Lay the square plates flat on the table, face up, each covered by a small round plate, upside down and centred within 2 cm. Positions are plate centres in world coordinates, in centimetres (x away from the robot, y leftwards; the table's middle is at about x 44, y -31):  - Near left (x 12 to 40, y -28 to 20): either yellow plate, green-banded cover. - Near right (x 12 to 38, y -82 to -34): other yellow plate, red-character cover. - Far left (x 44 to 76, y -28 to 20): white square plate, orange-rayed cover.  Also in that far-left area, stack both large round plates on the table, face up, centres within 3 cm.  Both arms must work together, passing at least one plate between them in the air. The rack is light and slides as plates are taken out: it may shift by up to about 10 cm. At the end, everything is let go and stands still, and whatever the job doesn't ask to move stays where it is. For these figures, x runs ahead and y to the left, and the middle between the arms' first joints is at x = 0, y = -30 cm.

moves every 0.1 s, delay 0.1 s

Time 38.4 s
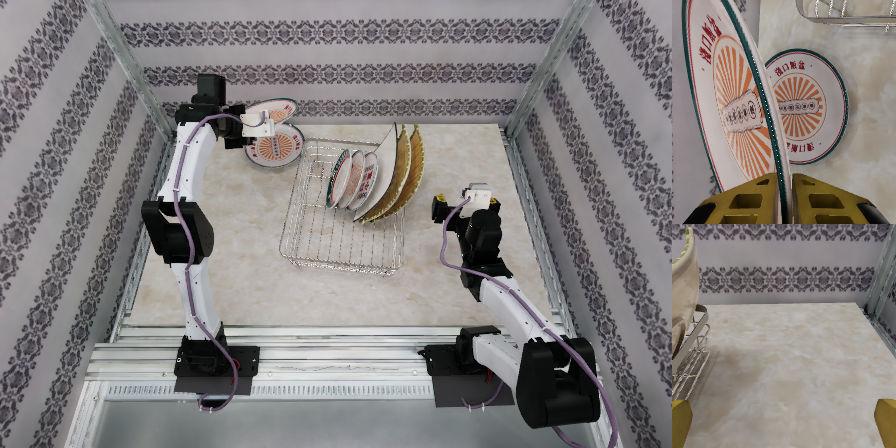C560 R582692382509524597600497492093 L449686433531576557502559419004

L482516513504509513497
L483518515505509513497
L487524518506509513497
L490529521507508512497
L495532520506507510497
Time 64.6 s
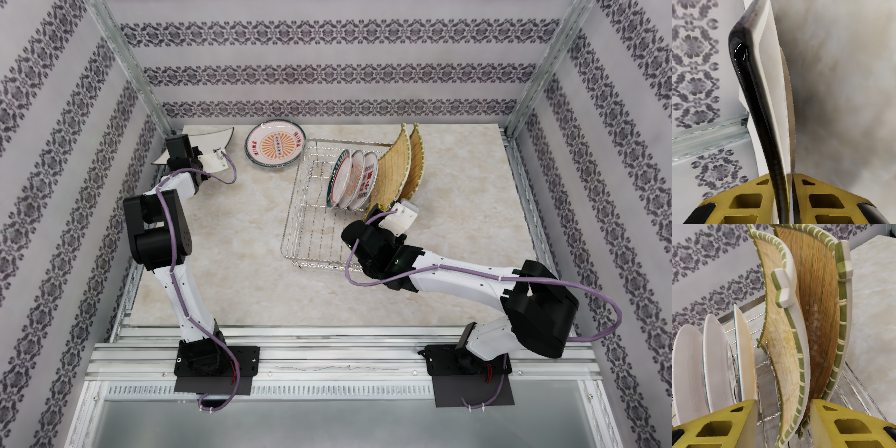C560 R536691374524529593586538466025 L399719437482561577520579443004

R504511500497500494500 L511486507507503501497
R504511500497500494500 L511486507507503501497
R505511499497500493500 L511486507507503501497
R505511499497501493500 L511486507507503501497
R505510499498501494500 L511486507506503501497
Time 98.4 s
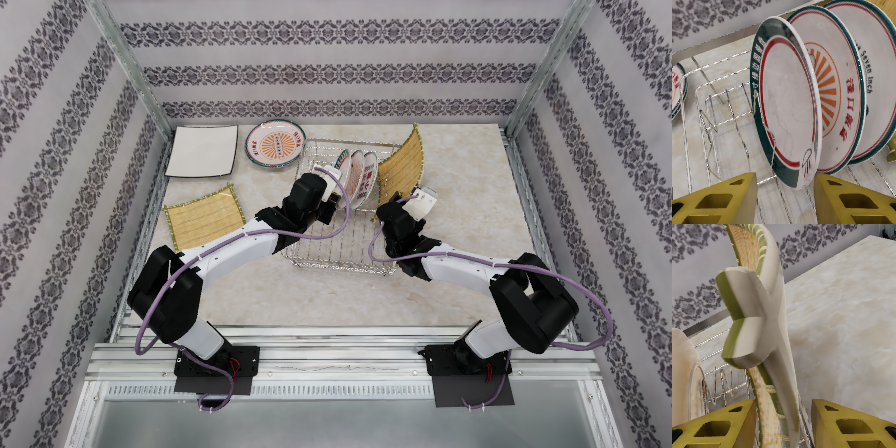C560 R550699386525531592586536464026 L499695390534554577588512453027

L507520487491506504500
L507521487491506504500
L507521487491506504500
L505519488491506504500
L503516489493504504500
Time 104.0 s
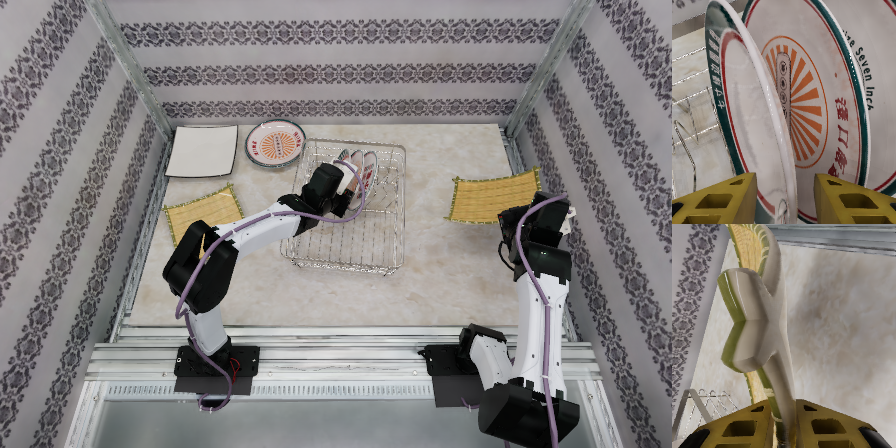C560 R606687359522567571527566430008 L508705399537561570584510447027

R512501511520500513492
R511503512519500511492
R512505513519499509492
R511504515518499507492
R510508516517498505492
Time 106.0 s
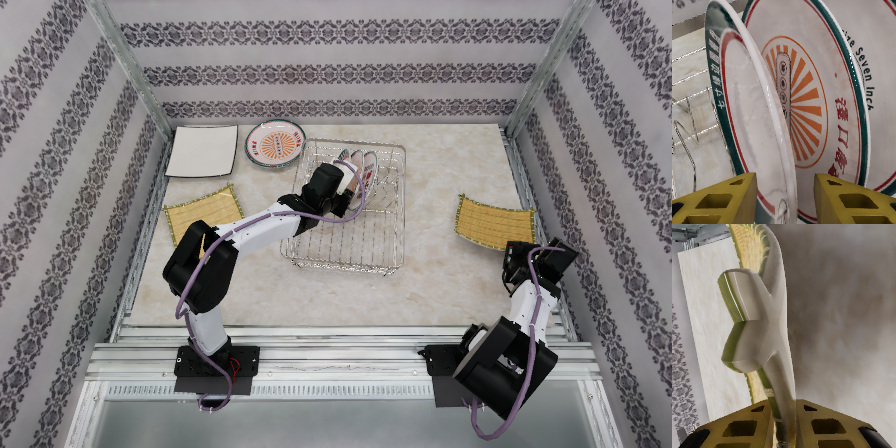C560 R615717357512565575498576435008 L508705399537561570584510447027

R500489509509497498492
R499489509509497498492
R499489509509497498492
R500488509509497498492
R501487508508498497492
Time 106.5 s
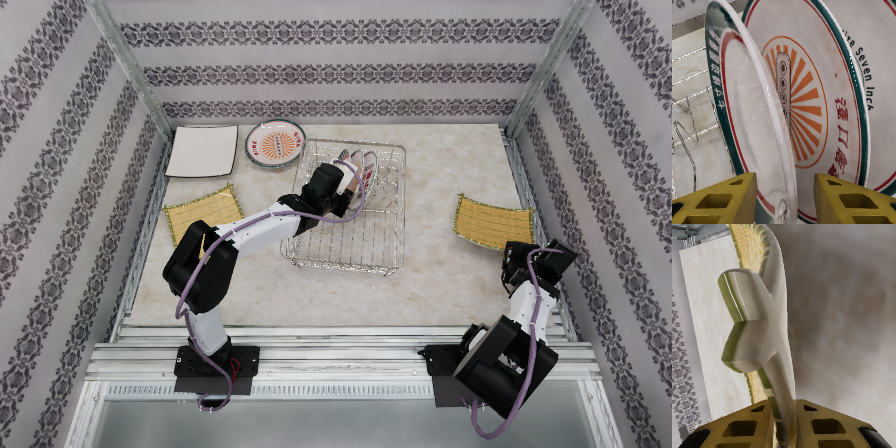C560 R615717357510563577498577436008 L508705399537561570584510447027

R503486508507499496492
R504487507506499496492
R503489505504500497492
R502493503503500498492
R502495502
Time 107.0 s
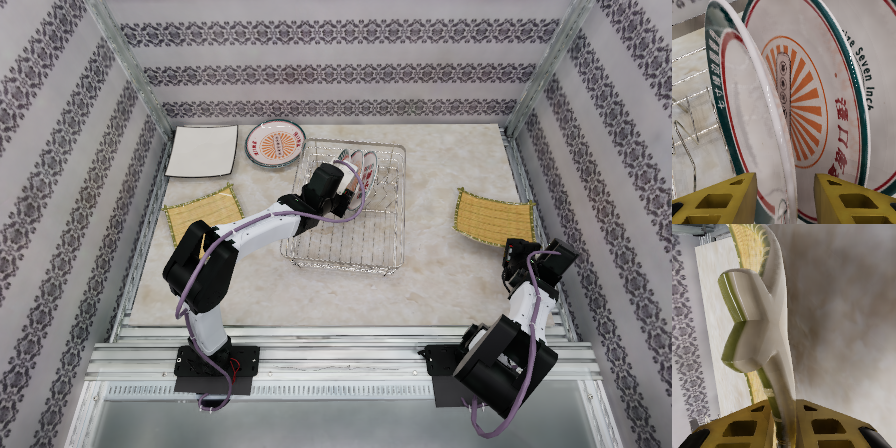C560 R615715359510559580500580441008 L508705399537561570584510447027

R501496501
R501497500
hold
hold
hold
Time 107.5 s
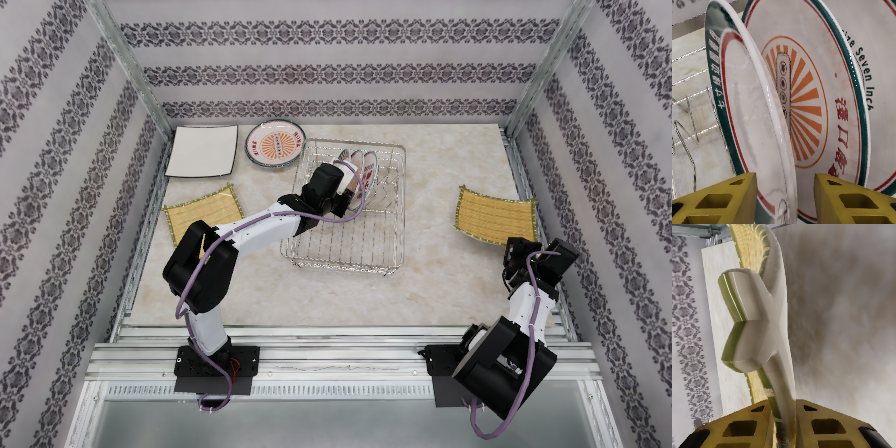C560 R615714359511558581501581442008 L508705399537561570584510447027

hold
R499513500499500499492 L499500499500500498490
R498526500 L498500499500499496490
R498525500 L497500498500498493478
R500521499 L495500497500497491483
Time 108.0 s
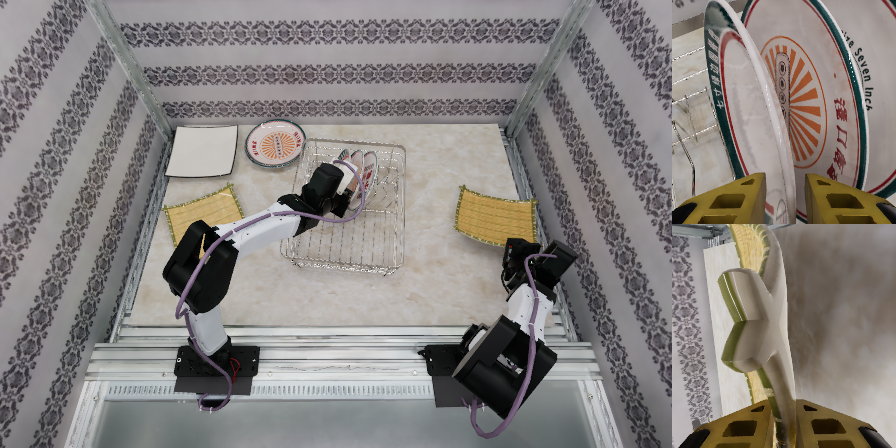C560 R615718359511558581501581442008 L509705399538560570585508447005

R501509501 L495493497500497492500
R503503502 L496486497500498495500
R501506501498500499509 L499471496500499496500
R500510499 L503457496500499496500
R500511499 L504450496500499496497
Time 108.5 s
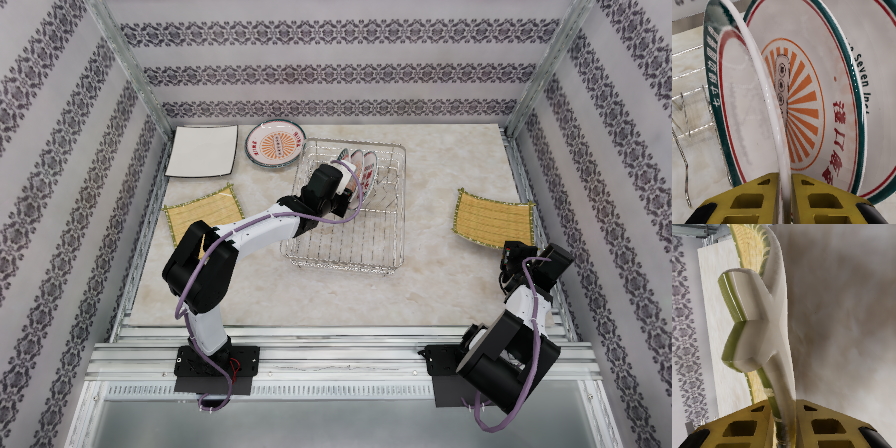C560 R615718360511557582502582443008 L509704398538561569586504449003

R499514497497501501514 L506440494502499494497
R499517495496501501514 L506435491503499494497
R497521493495501502508 L505435488504500495497
R496529490494501503500 L505431484504500494497
R496535488494501504500 L503430481504499493498
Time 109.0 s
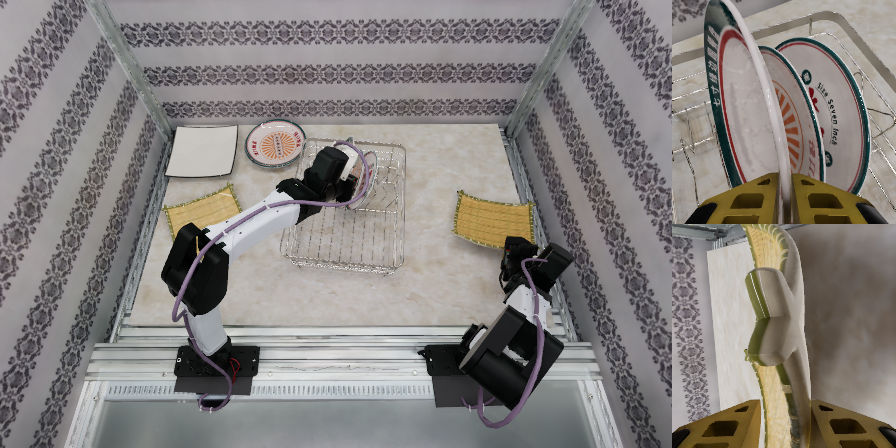C560 R616719361513554583504584445021 L513690398540561568586500449003

R496538486494501504500 L501431479504498492497
R496539486494500503506 L495432478504497490497
R498537487496500502506 L489433478504495488497
R498528489496500501500 L487445483504495489497
R498520485497499500500 L478450485504492486497
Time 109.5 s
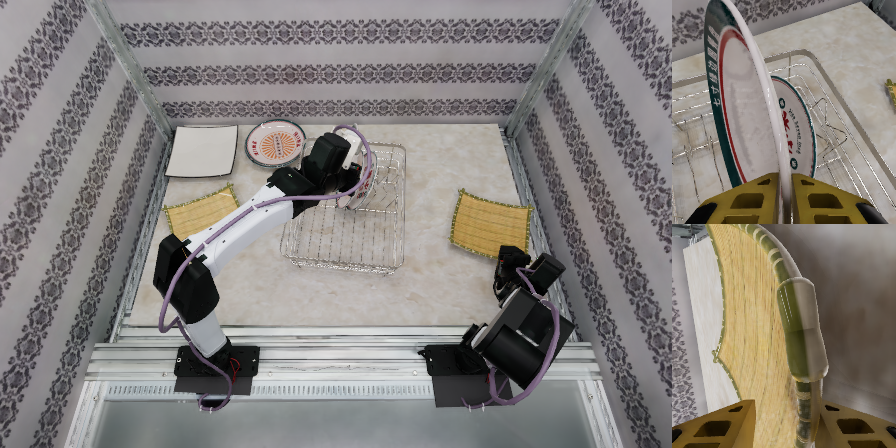C560 R615730358511557582500582443027 L514673393544558569587492451003

R497513481497499500500 L471454486504490482497
R497512471496499501500 L459460487504488478497
R493513464494498501500 L452466489504486476497
R489514470493497503500 L463470496505489480498
R483507474491495504500 L467468499506489478497
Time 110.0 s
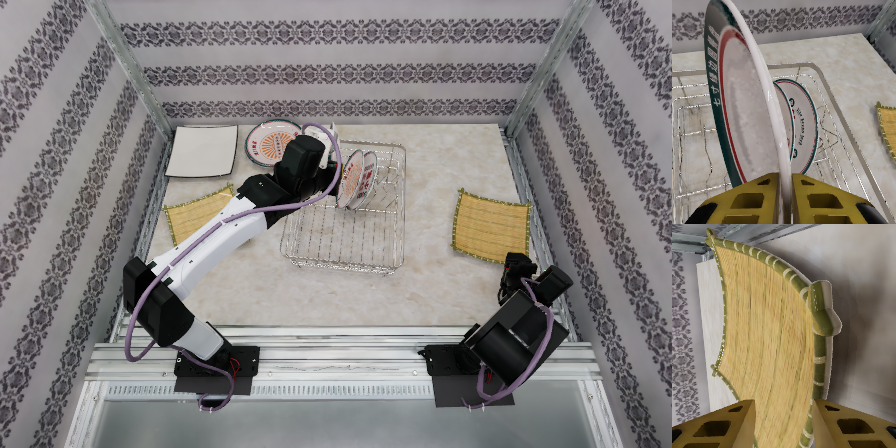C560 R621725353519550585506586449027 L500667388543553573590476465003

R478501475488495507500 L467467498507489475497
R481502478488496507500 L472470496507491479497
R484493484488496506500 L471468496508491479497
R483493486487496508500 L474466497510492479497
R483487486486497507500 L469471496509491479498
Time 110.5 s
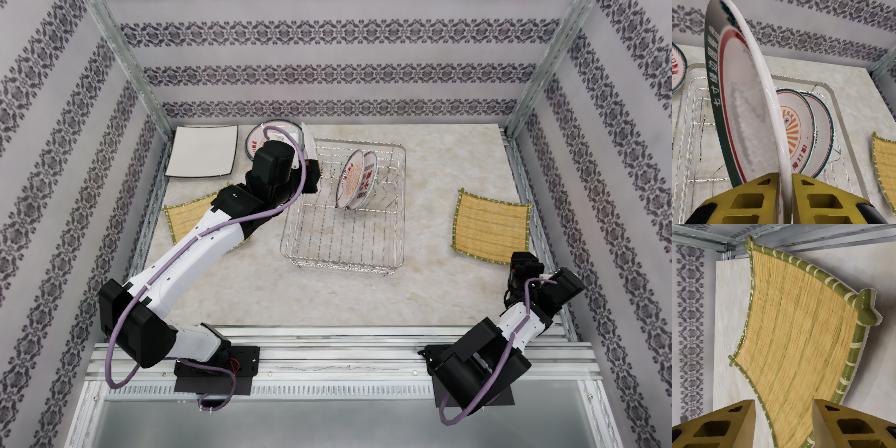C560 R619716350517550585512584447027 L490665387542546578588458477003

R480480489487496504500 L463473496508490478497
R477482491486496503500 L461472495509490477498
R476492491485497504500 L466473494509491478498
R473496493483498501500 L466475493510491478498
R472497496482499499500 L465477493510492478498
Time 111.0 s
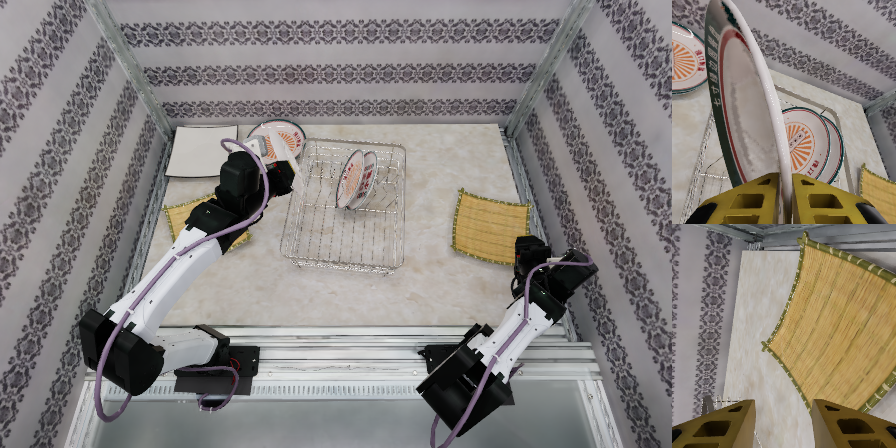C560 R614699353514550586523583448027 L474665386538539584580441491003

R474498496483500498500 L466479494510492480498
R477500497484503496500 L465480494510492480497
R478504498483505494500 L467481493510493480498
R476505500483505493500 L466484493510493480498
R480503502484506490500 L465486492510493481497
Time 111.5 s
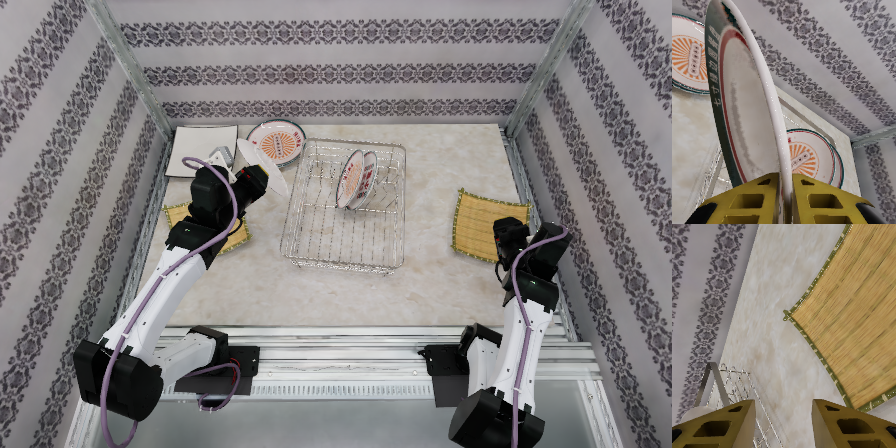C560 R597690360507552585538577449027 L458669385531533589567426504003

R485503503484508488500 L466487492511494481498
R486506505483508486500 L465488491511494481497
R489508504483508485500 L465488491512494482498
R493508503484508484500 L465488491512494482498
R496507501485508484500 L467488491512495483498
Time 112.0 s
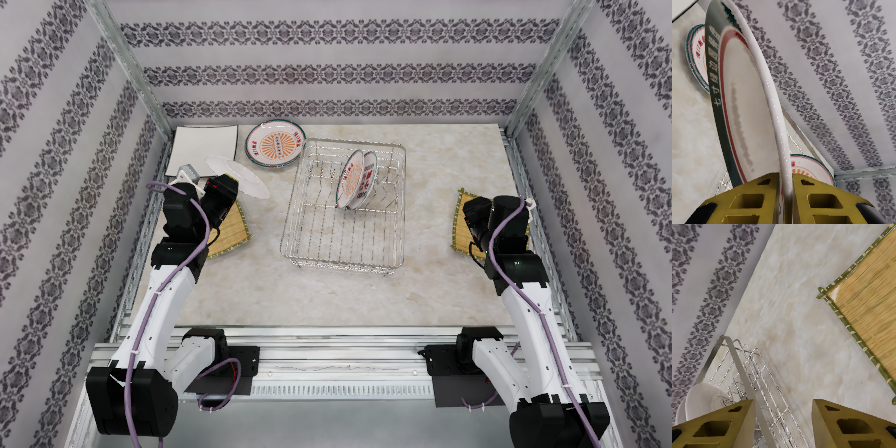C560 R583684369509555583550569448027 L441675384523529593548413515003

R499508499485508484500 L467489491512495484497
R502508496486507485500 L468490491512495485498
R504509495487507485500 L469491491512496486498
R507512492487507486500 L470493491512496486498
R509514491487506487500 L470496492512496487497
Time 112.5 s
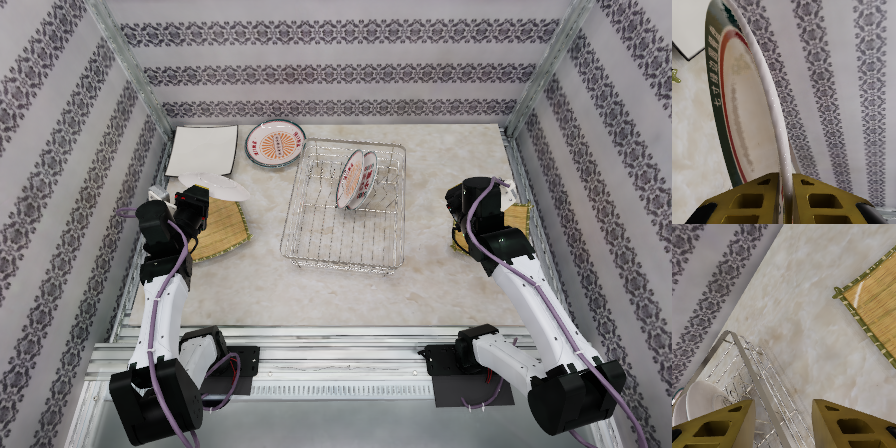C560 R576680374513557581557563447027 L423681382515524596525405520003

R512516489487506489500 L477496494512497490498
R514516488488506490500 L479503495510498490498
R514517487488506490500 L480508496510498491498
R514518486488505491500 L485504496510498494498
R514518486488505491500 L490506497510499496498
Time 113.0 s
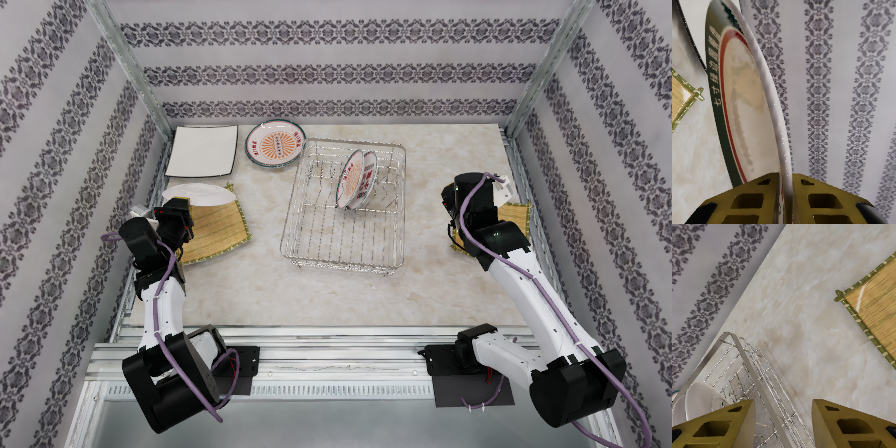C560 R575680375516557581558561446027 L412690380508522597505402522003

R514517487488505491500 L494503497511500498498
R514517487488505491500 L493504497510499499498
R513516487489504492500 L496498497509499501498
R510515487491503494500 L499493498510500503498
R507513489492502495500 L501492499510501504498
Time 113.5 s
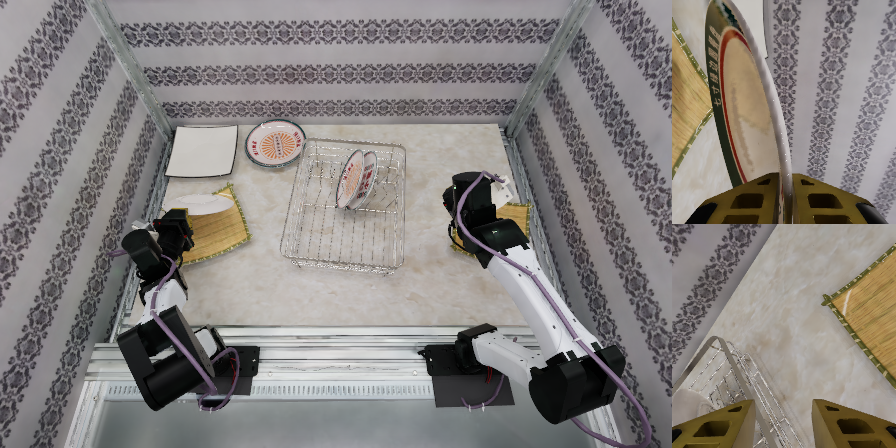C560 R578681374521560577558556441027 L409697379507520598497402520003

R504510491494501497500 L501498498509500503498
R502508494495500498500 L501499497508500503498
R501505496 L501496497508500503498
R500502499 L500491498508500504498
L500491498508500504498
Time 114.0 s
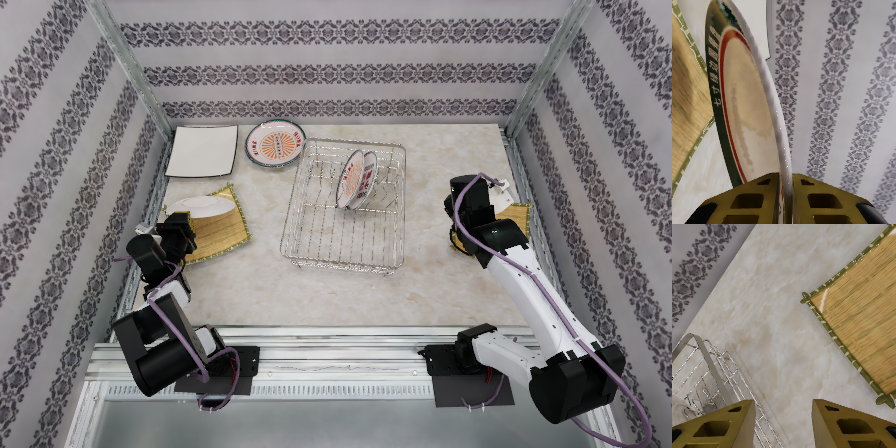C560 R579684371524564573559550437027 L409701379507519598495402519003

L501494497508500504498
L502497496507500504498
L502494496506500504498
L501488497507500505498
L501486498507500505498
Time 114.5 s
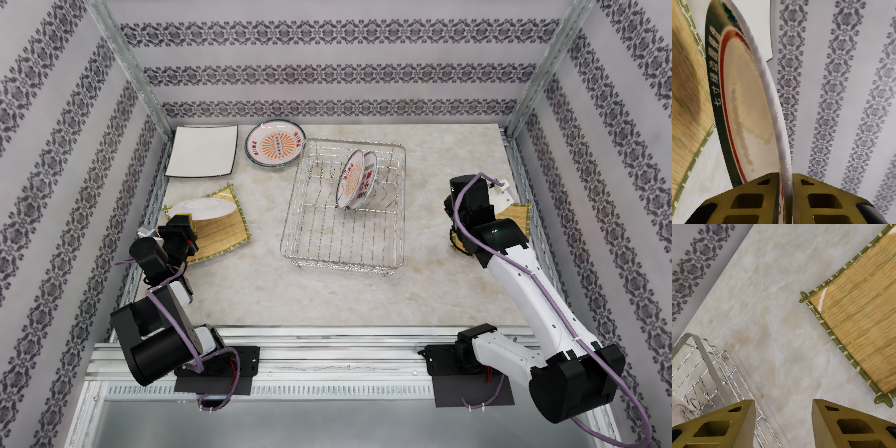C560 R579684371524564573559550437027 L409704379507519598495402519003

L501486498507500505498
L501487497507500505498
L501488497506500504498
L500490498505500504498
L500491499504500503497
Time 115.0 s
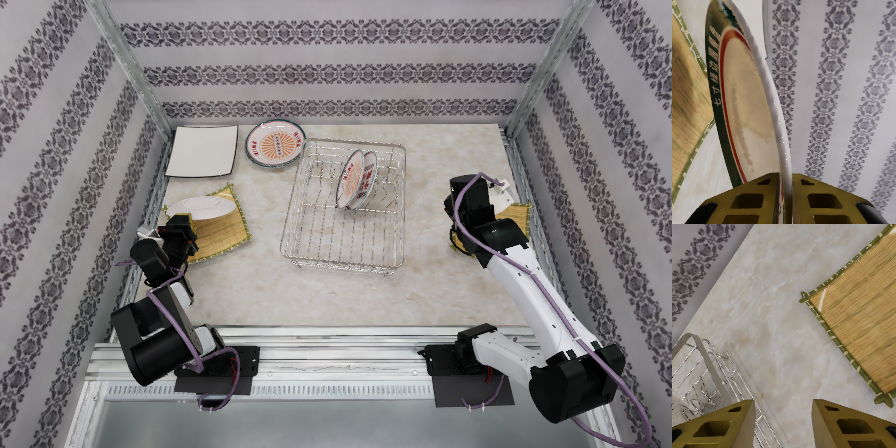C560 R579684371524564573559550437027 L409702379507515599497401516003

L500492499503500502498
L500496499
hold
L500502500
L500503500
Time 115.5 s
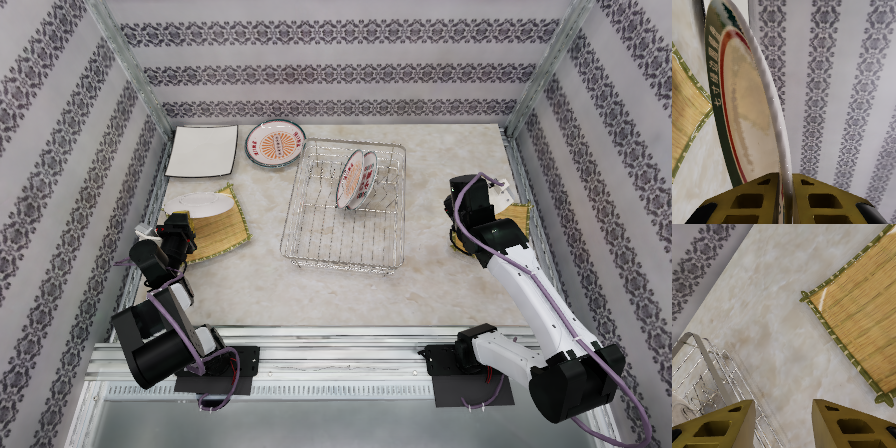C560 R579684371523564573559550437027 L409700379506512599499401512003

L500503500
L500503500
L500503500
L500503500
L501503500
L501503500
L501502500
L500502500
L500502500
L500502500
L500502500
L500502500
L496517501
L492531501
L491532500
L495511500504500502498
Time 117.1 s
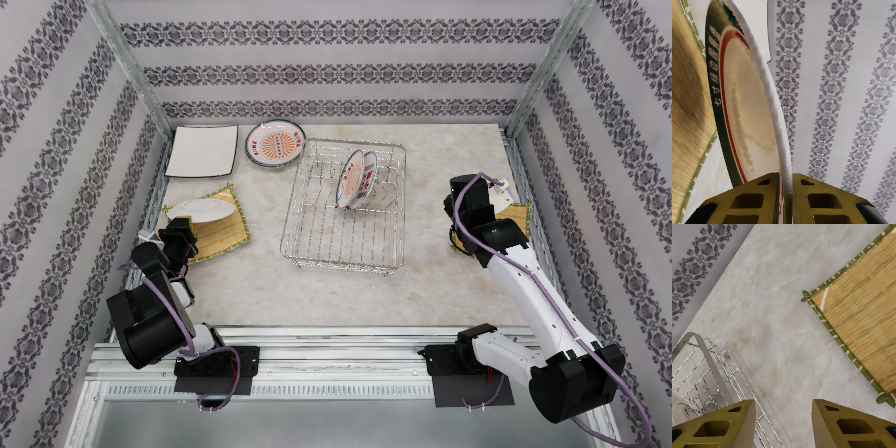C560 R579684371523564573559551437027 L408710379507517598495402517003

L498495500505500503497
L499496499503499502498
L500498499
L499497500
L499497500
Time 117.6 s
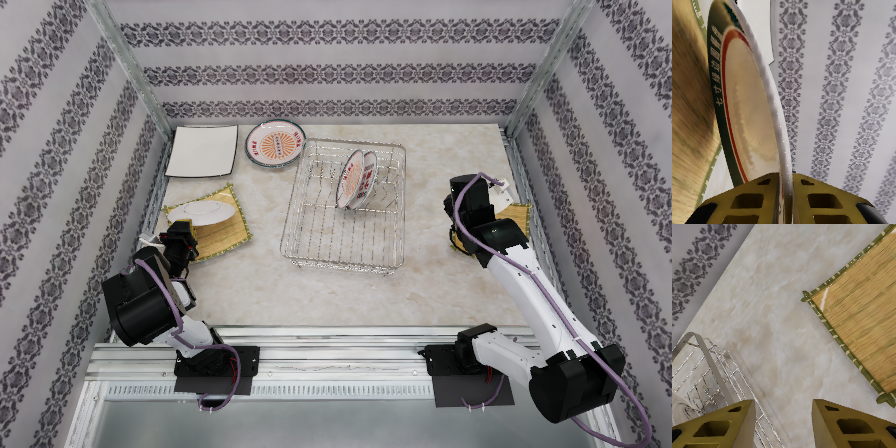C560 R579684371523564573559551437027 L407710379507514599497401514003

L499499499499499501514
L499501498496499501507
L498506495490499501519
L497513492483499501512
L497523491475499500518
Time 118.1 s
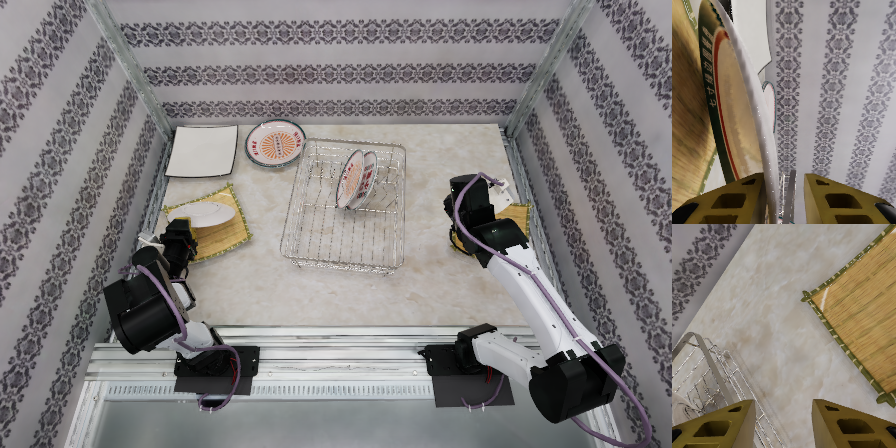C560 R579684371523564573559551437027 L408708377507516598501401516024

L497532491470499499510
L498542489466499498511
L500550487463498497506
L502551485462498498506
L502548485463498499500
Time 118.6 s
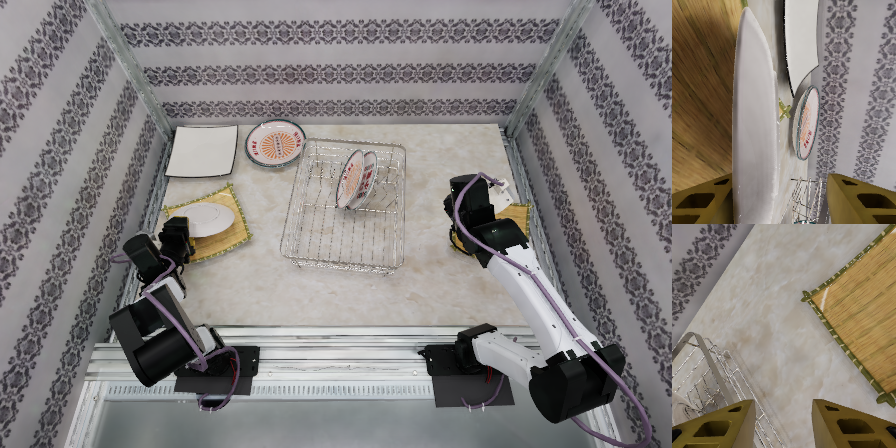C560 R579684371523564573559551437027 L405716376504544590503410544041

L503540481469499499500
L503535477473499499500
L504525470480500498500
L503514468486500498500
L503491470491502500500
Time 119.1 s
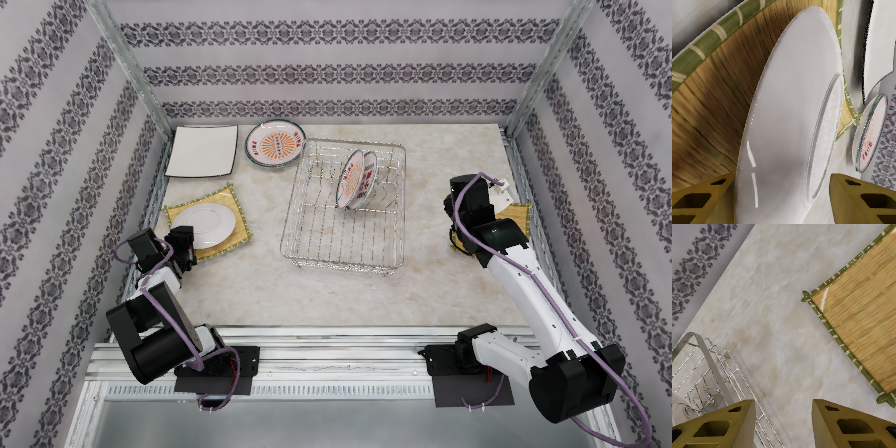C560 R579684371523564573559551437027 L405725370504564576504424564042

L503473471494503501500
L508456478495508503500
L510444484496511504500
L517446487495514504500
L524454485493515504500
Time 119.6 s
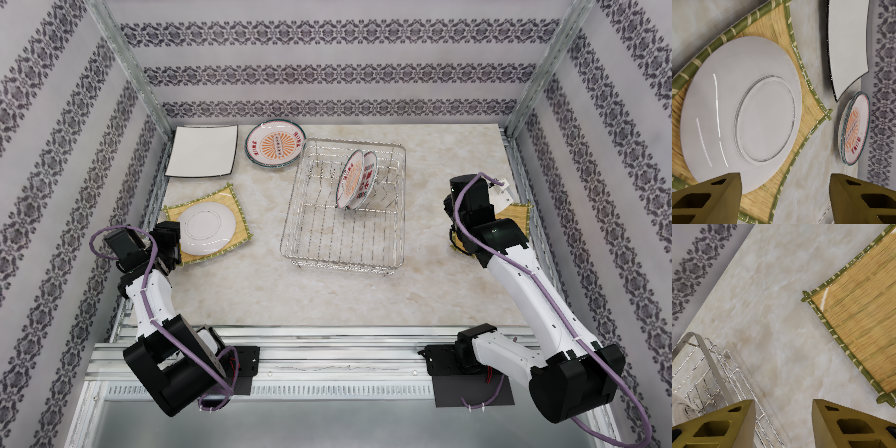C560 R579684371523564573559551437027 L401703368499560580519421559042

L534467485493516505500
L540473487493517506500
L549482490494519508500
L551487492495518511500
L536496490495512508500
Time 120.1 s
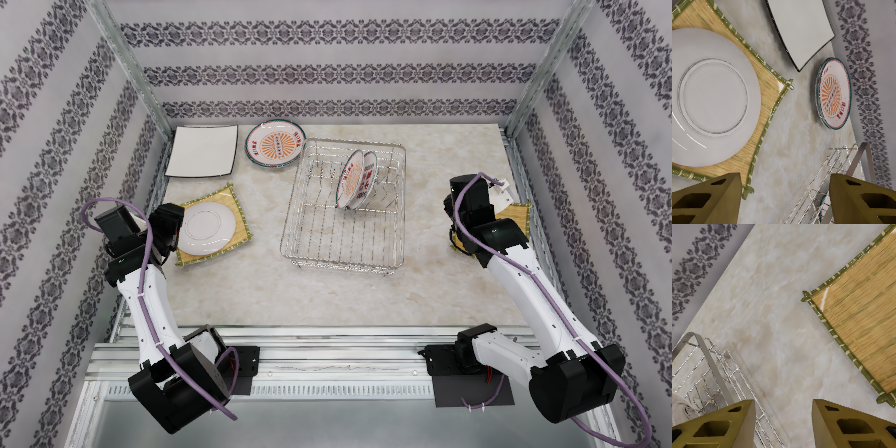C560 R579684371523564573559551437027 L414690369509559581542424550042

L533499490496510510494
L533501492497509512494
L531502493496508510500
L532502494498509512500
L530503496498508514500
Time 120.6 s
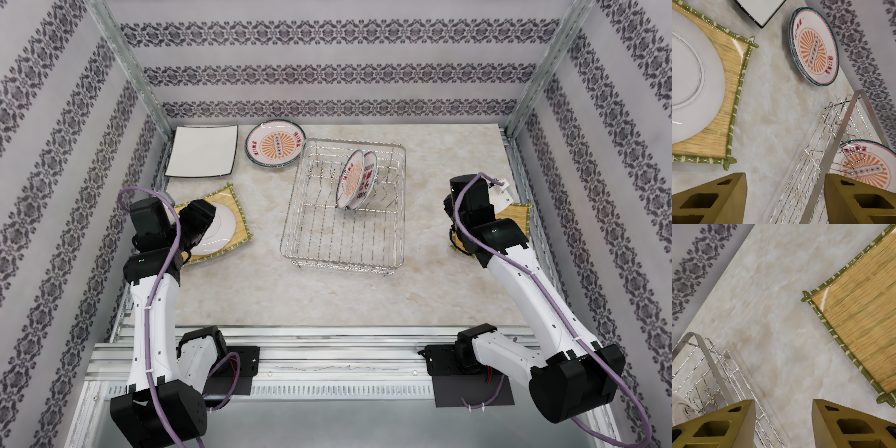C560 R579684371523564573559551437027 L428687369516558580559430539037

L525503496498507513500
L527501497500508514494
L525498499502508515494
L522498499502507513500
L525497501502508514500
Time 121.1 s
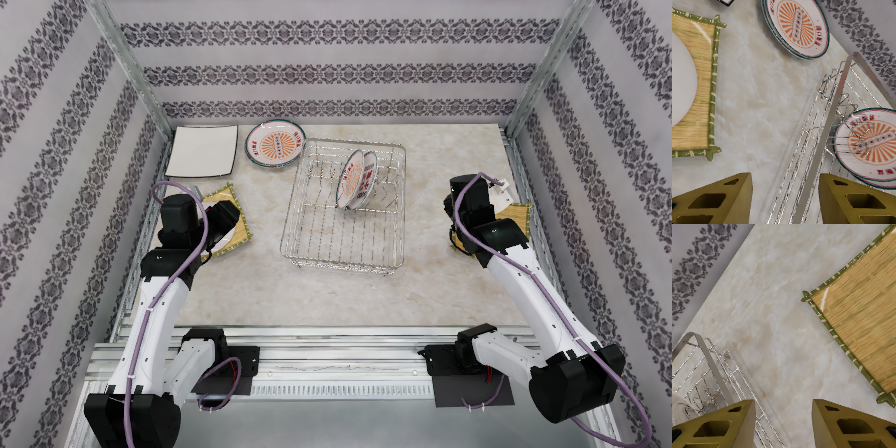C560 R579684371523564573559551437027 L444686369522558578575439524031

L527498503503508516500
L523498503502507515500
L526494504504508515494
L526491506505508516494
L523489506505506514500
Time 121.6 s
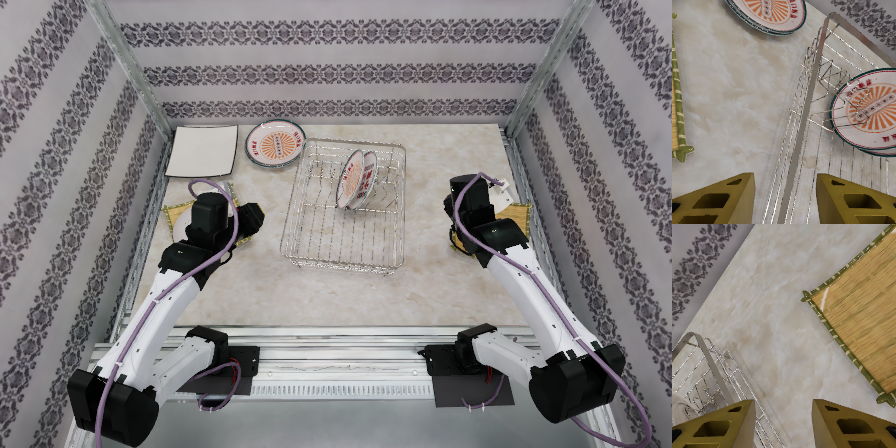C560 R579684371523564573559551437027 L457688371525559577587451510026

L527491506505508514500
L527493507506508515500
L523493506505507514500
L528493506505509515500
L530493507506509516500
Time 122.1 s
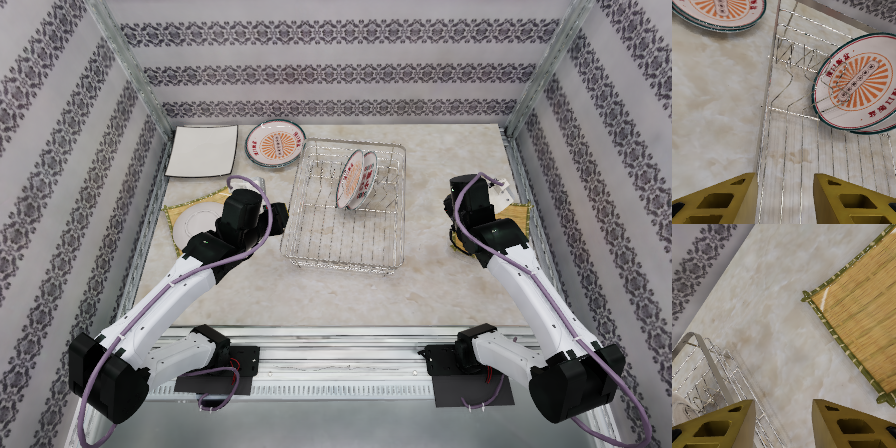C560 R579684371523564573559551437027 L470688373528559576593465493026

L528493506506508514500
L530496506505509514500
L530496507506510515500
L528494507505509514500
L531496506506510515500
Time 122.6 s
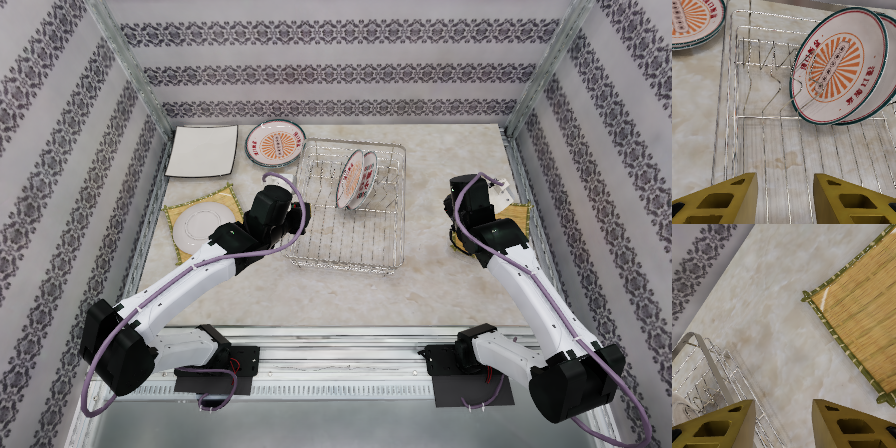C560 R579684371523564573559551437027 L485688375532559574595480475026

L533497507506510516500
L529497506505509514500
L530502508505510514500
L530504510505510515500
L524503509505507512500
